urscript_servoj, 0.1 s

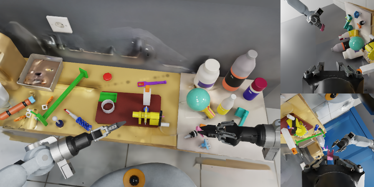R joints 18 -22 -89 111 -100 -3 66, 267 -258 267, 37 91 -19, -78 42 48, 17. L joints 4 -22 73 -113 58 -10 -40, 353 -3 263, 20 -98 3, 32 4 -95, 36. Camera 84 -4 991, 45 -10 -89, -23 -97 0
servoj([0.3098, -0.3875, -1.5537, 1.9317, -1.7407, -0.0595, 1.1513]) # right
rq_move(213) # right
servoj([0.0681, -0.3763, 1.2762, -1.9676, 1.0068, -0.1724, -0.6969]) # left
rq_move(165) # left

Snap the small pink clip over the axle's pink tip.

servoj([0.3144, -0.3420, -1.5921, 1.9702, -1.6520, -0.0557, 1.0919]) # right
rq_move(255) # right
servoj([0.0579, -0.3919, 1.2667, -1.9677, 1.0364, -0.1674, -0.7037]) # left
